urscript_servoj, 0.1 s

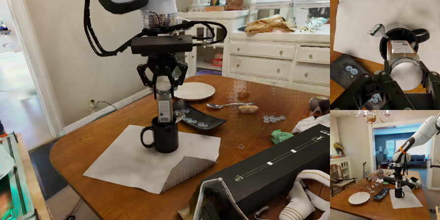R joints 1 4 -27 -130 6 135 -79, 474 -230 179, 0 1 -100, -75 66 1, 44. Camera 142 -683 420, 52 72 -46, 79 -61 -6
servoj([0.0140, 0.0782, -0.4755, -2.2711, 0.1002, 2.3639, -1.3858])
rq_move(127)

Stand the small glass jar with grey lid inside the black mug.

servoj([0.0214, 0.1123, -0.4732, -2.2798, 0.1135, 2.4029, -1.3050])
rq_move(243)
